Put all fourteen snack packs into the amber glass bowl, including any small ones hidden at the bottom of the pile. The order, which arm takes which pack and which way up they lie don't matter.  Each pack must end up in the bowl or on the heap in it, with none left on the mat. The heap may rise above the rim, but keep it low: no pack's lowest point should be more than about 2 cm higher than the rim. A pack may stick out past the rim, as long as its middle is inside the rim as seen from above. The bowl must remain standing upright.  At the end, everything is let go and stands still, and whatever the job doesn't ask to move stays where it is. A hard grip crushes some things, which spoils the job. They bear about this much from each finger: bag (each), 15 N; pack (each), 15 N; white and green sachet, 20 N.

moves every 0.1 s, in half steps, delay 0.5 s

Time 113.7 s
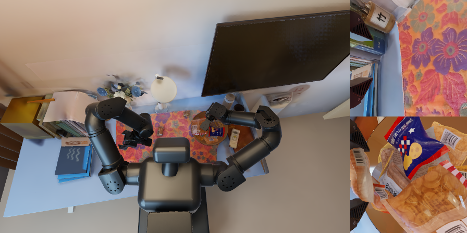C562 R573795401532591527426506567083e608691332 L408781355438572531478522405067e416666344

hold
R500512498
R500524498
R500530496
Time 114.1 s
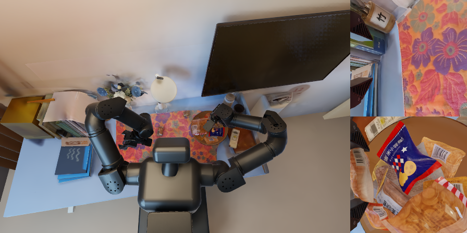C562 R577796396530593522431505572083e612692326 L408781355438572531478522405067e416666344

R502530498
R502530498
R502530498
R502518498498500498514
R502506498498500500513
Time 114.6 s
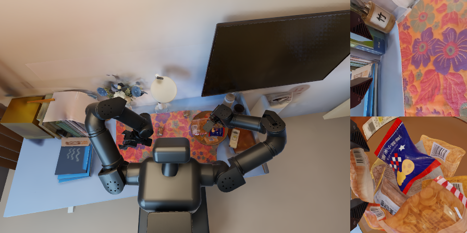C562 R577798396530593522431505572083e612693327 L408781355438572531478522405067e416666344

R502496498500502500510
R500490500
R500456500
R500424502
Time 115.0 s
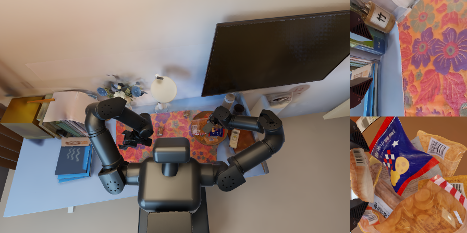C562 R577803396530593522431505572084e611694329 L408781355438572531478522405067e416666344

R482410530489492505495
R466414552477486509495
R480440552489492505495
R495476526500498500494
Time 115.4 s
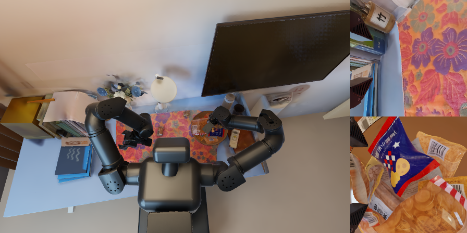C562 R577802395531593521432506573095e610693330 L408781355438572531478522405067e416666344

R502502500498500500494
R500502500498500500494
R500502500500500500494
hold
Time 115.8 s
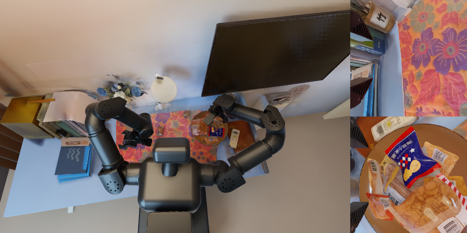C562 R574787400526596513427511568092e609688329 L408781355438572531478522405067e416666344

hold
hold
hold
R494502513502496498500e493500509
